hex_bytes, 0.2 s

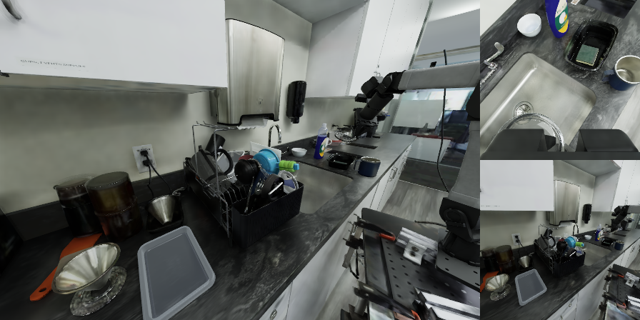R 540 145 700, 6 77 64, 95 15 -26, 6. Camera 410, 0 35 94, 100 1 0

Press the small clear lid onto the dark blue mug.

84491488478C80E899FFF
